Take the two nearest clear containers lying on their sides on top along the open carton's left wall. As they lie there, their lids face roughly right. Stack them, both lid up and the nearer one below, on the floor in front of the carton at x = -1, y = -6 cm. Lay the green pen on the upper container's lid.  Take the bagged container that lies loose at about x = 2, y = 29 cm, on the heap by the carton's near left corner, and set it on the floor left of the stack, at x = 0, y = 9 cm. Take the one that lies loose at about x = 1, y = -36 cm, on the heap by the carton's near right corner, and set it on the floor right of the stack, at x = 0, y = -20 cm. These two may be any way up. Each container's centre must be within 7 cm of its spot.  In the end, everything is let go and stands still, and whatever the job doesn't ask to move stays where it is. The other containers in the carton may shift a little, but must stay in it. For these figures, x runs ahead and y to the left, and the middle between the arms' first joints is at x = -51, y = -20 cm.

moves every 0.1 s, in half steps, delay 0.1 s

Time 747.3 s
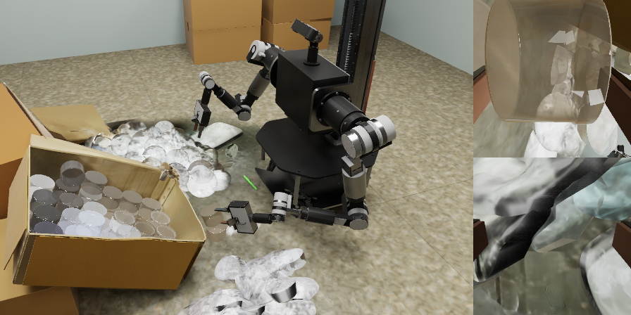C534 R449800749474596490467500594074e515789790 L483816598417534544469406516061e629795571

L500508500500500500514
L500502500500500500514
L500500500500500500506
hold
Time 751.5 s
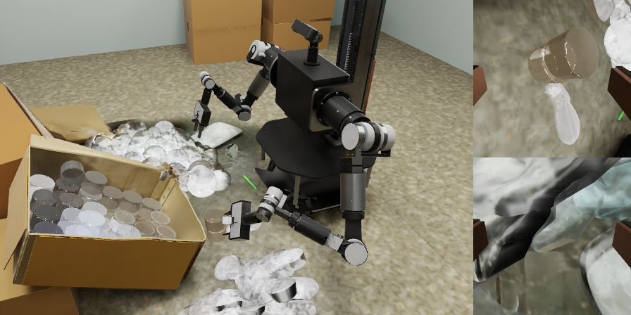C534 R449800749474596490467500594074e515789790 L492793560456570557509440580074e603765497

L500468447465532513500e469456468
L502462437461538514500e464448466
L503454427459540513500e464442464
L507448422458542510500e464436464
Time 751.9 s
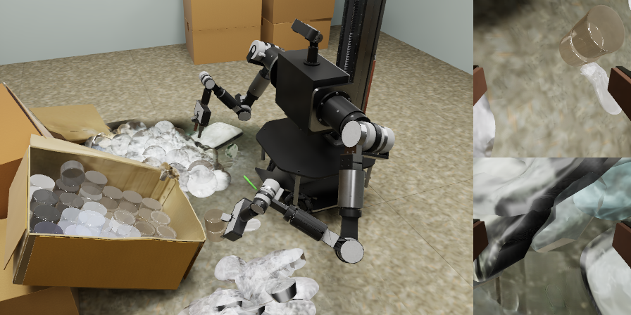C534 R449800749474596490467500594074e515789790 L493786547463580547536466587074e596755491

L510442419459542508500e468432465
L512438419459540507500e474434467
L515438423462538505500e479436471
L514442431469534504500e485442476
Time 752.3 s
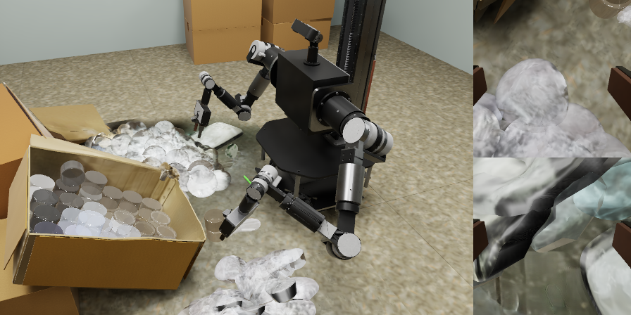C534 R449800749474596490467500594074e515789790 L496774529471591530565495576074e590741483

L514450443476526502500e490452481
L513462458483518500500e494464487
L507478475489512500500e496480492
L501492492496504501500e497492497
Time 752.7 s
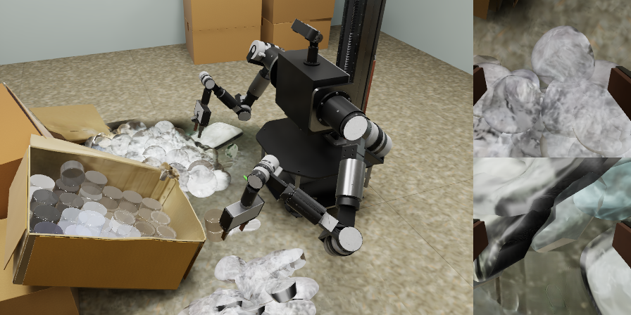C534 R449800749474596490467500594074e515789790 L499765518475595519577508563074e588732479

hold
hold
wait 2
L498502499500498500500e497504503
L491510497501488498500e487516512
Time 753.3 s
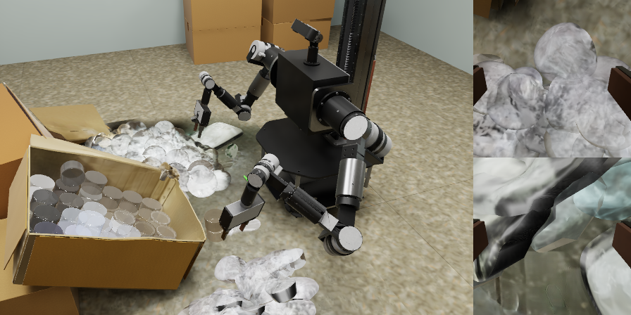C534 R449800749474596490467500594074e515789790 L499764517475595518578509562074e587732480

L481524495502476494500e477532523
L472536496500466494500e467548537
L468544499501456492500e461560550
L470554502503448491500e459568562
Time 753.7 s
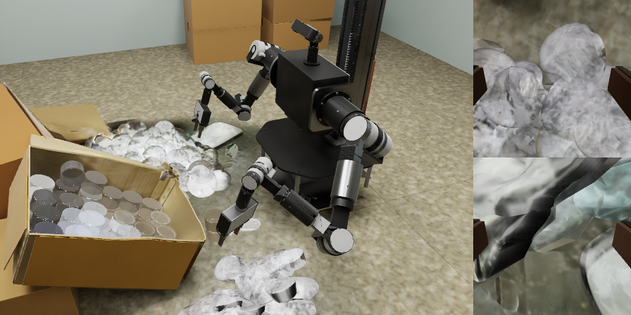C534 R449800749474596490467500594074e515789790 L495770516476596513562506578074e582740486

L475560506504444489500e459574572
L483566513505440485500e459574583
L489570519505436485500e461572590
L499570527504436484500e468568593
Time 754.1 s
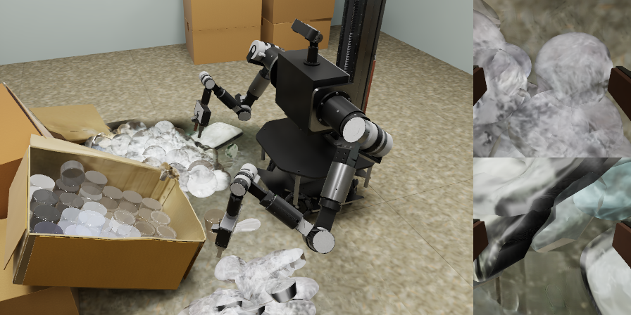C534 R449800749474596490467500594074e515789790 L490783517481598505521499598074e573755502

L507566532504438482500e473560592
L513560535504444482500e479550588
L517552534502452484500e484542579
L520542533500460487500e490534569
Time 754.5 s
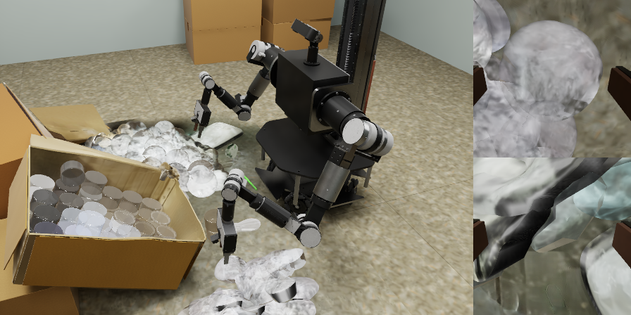C534 R449800749474596490467500594074e515789790 L492797523493600501474498597074e568767521

L516532527500470489500e494524551
L511520517500482494500e495512530
L504506506501494498500e500506513
hold
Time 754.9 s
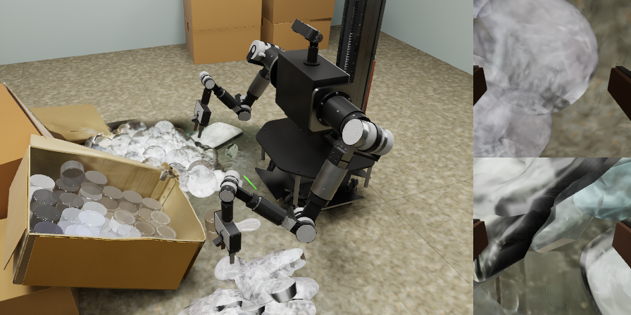C534 R449800749474596490467500594074e515789790 L495802527499600500457500590074e566771530

hold
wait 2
L500514500
L500526500
L502526501
